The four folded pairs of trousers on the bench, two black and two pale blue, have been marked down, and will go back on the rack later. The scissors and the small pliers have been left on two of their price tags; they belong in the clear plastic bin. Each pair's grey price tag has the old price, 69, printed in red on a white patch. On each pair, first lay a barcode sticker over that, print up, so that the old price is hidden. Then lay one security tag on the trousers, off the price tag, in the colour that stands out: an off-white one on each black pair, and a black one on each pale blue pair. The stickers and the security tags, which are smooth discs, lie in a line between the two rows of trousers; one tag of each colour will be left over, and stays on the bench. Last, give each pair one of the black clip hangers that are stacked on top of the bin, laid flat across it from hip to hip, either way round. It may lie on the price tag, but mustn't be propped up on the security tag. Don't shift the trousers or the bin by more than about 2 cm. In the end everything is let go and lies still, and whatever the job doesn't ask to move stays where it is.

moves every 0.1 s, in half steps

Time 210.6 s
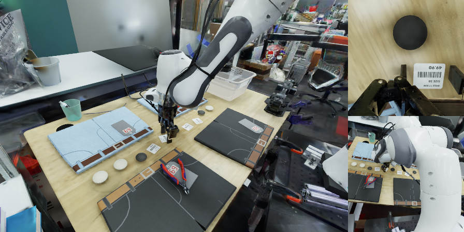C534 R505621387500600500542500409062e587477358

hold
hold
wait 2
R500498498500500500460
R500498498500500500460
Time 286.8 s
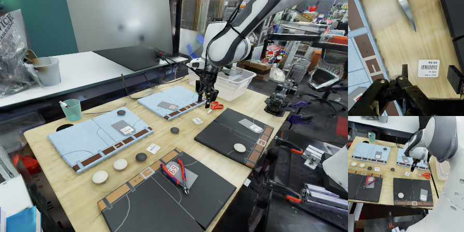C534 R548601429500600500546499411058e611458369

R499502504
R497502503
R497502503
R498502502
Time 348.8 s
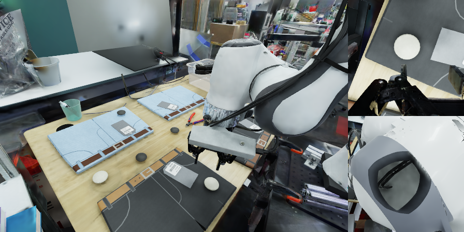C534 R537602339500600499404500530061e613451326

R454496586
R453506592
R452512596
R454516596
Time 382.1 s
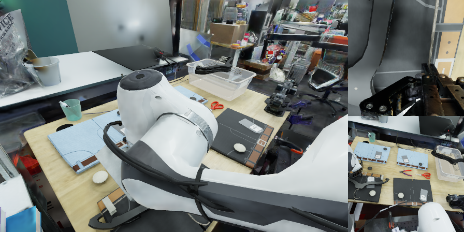C534 R496613332503598518429489569005e601516274

R482510490e484490515
R482506490
R482502490
R482502490
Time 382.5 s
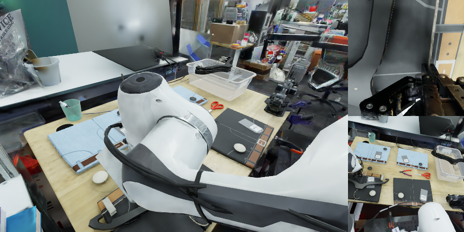C534 R496614332503598519429489569005e600516275

R482502490
R484500490
R489498493
R497496495
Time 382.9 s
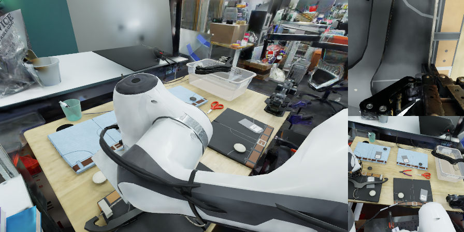C534 R493615332502598518428489569005e599515276

R503496497
R507496497
R507498497
R506498499
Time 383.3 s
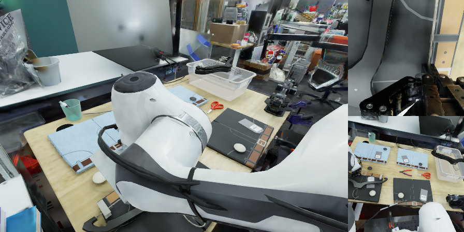C534 R493614331502599517428489569005e598514276

R506500501
R506500501
R506500501
R506500501
R506500501
R506500501
R504500499
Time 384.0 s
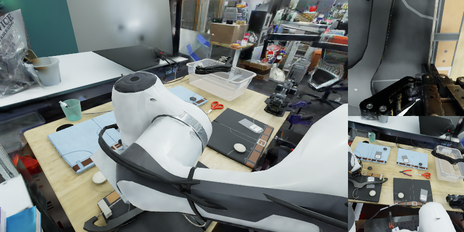C534 R493614331502598517428490569005e598514276

R504500499
R502500498
hold
hold
hold
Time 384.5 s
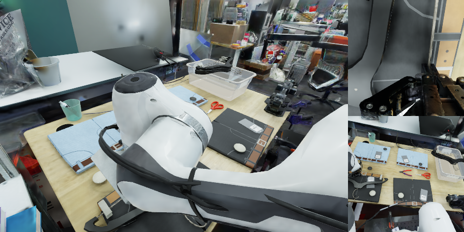C534 R493614331502598517428490569005e598514276

hold
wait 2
R500498500500498500528
R500498500500498500528
R500498500500498500526
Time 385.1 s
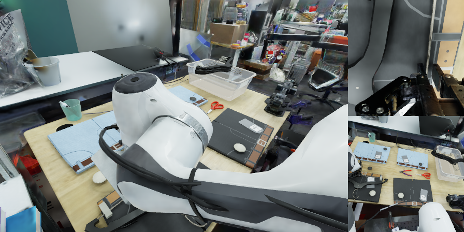C534 R493614331503598517428490569021e599514276

R500498502500500500516
R500498502500500500507
hold
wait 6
R499474496
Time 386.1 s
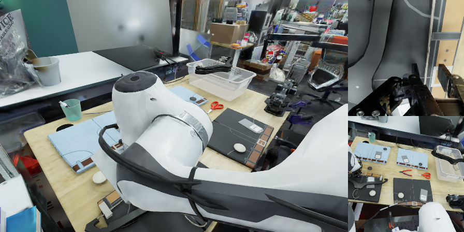C534 R493614331503598517429490569033e599514276

R498448491
R499424485
R500412482
R504434484
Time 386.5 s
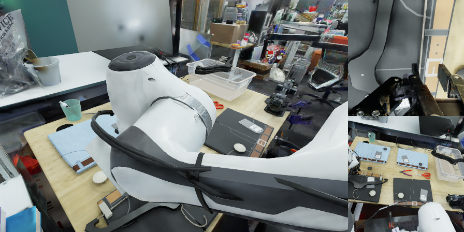C534 R493604330502598518428489568033e600511275

R505462489
R505488495
R504500499
R504504499
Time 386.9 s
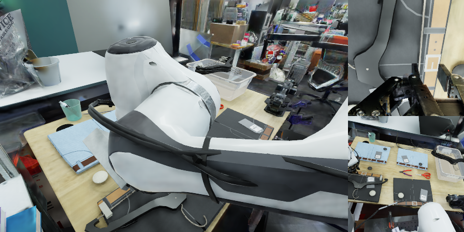C534 R493600329502598517428490569033e601508275

R503504497
R501504494
R499502494
R499500496
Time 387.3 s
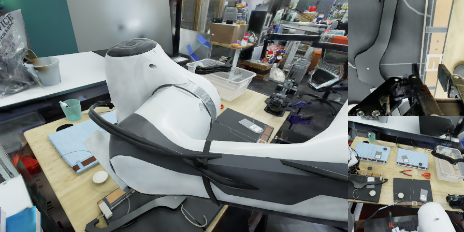C534 R494601329503598517428490568033e601508275

R497498497
R497498497
R496498499
hold
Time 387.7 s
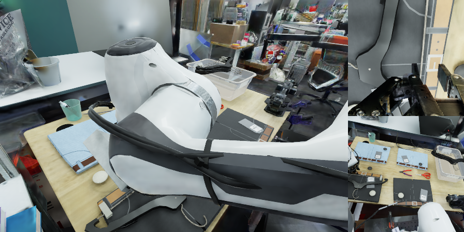C534 R494600329503598517428490569033e601508275

hold
R498502502
R497502503
R497502503
R497502503
R497500503
R496500509e495500505
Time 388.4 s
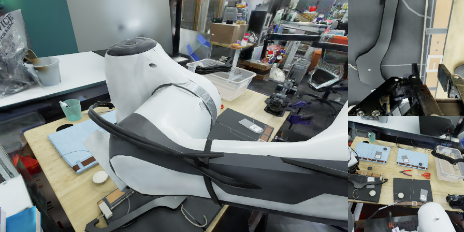C534 R493600329503598517428490569033e601508275

R488496524e485500513
R476490550498500502500e470500526
R463482580496498501500e451500544
R452472614494496501500e434498567
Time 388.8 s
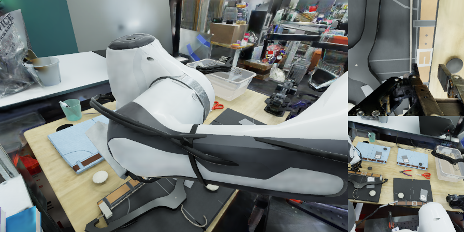C534 R491600337502598517430489571033e597508279

R442462647491494502500e419498588
R439454679491494502500e410500609
R446448705489494502500e408500627
R455444726489492502500e410502646
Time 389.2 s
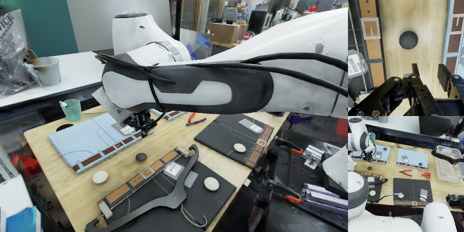C534 R484593367500599516431488572033e585506294

R472442744489492502500e416504662
R490440760489490502500e427506676
R512440773491488502500e441508688
R537442781491488502500e459510698
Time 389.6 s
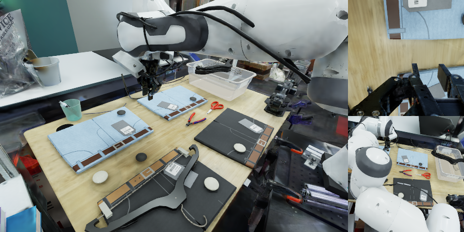C534 R485582413497599515432487572033e575505320

R563444783494486501500e477512704
R588446780494486499500e496514706
R613448772497486497500e515514704
R635452756497484497500e535514699
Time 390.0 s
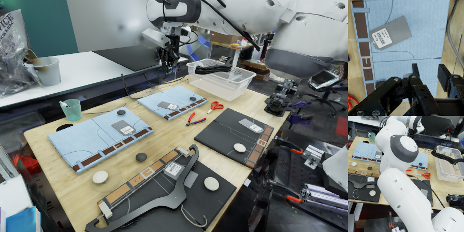C534 R503570462495598517432485572033e575503351

R653458738497484495500e552516688
R667464714495484493500e565516677
R673470689496484491500e576518663
R671480662496482491500e582518646
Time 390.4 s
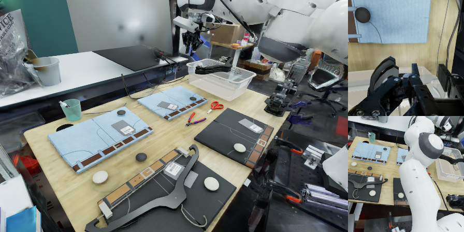C534 R531560498496598519432484571033e583502375

R662488635494482490500e584518626
R648498607494482490500e582520609
R629504580492484490500e576520591
R604512556492484490500e566522572
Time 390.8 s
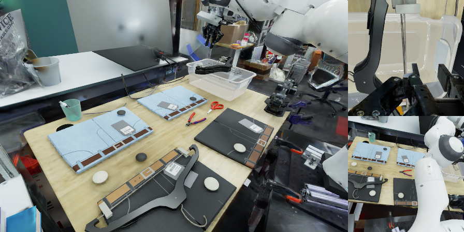C534 R561552522498598521430484570033e596502392

R571522532490484492500e552522553
R533530509490484492500e533522536
R500538490489486493500e516524520
R478542479489486493500
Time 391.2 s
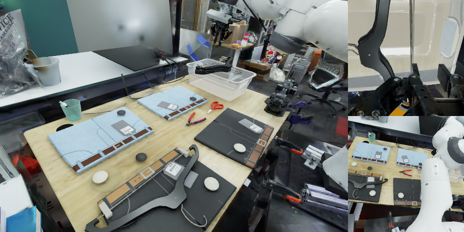C534 R575549530500598522429485569033e603501399

R471546475489486495500
R473546475491488494500
R477548476491488496500
R479548477491488496500
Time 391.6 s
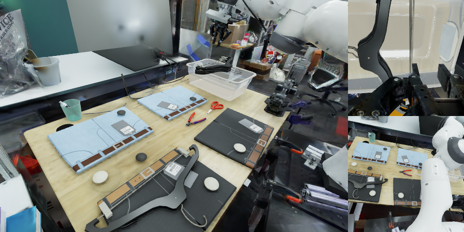C534 R573550528499598520427485567033e603502399

R484544482493490494500
R490532490495494493500
R497518495
hold
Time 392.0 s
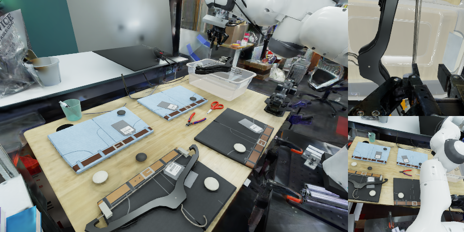C534 R571556526501599517425490565033e602505399

R502494500
R502490500
R502492500
R500494500
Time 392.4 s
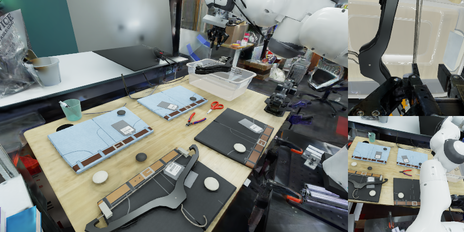C534 R571555526502598518425490565033e602505400

R498496500
R498496500
R496496499
R496498499
R496498499
R496500499
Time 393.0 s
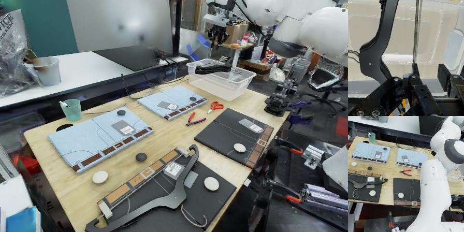C534 R571554527502598517424490565033e603505400

R496502499
hold
hold
hold
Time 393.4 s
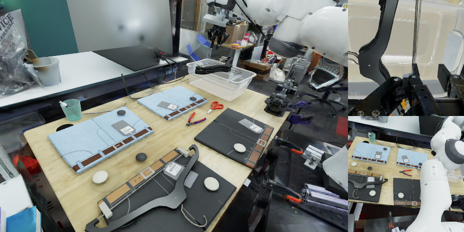C534 R571555526501599517424490565033e603504400

hold
hold
R505522503
R509546506500500500500
R514568509502498500500
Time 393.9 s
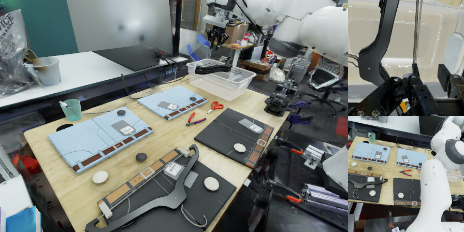C534 R571557526500599515425490565033e603505400

R519582515
R517568514505496497500
R515564514505496497500
R510556512507494497500
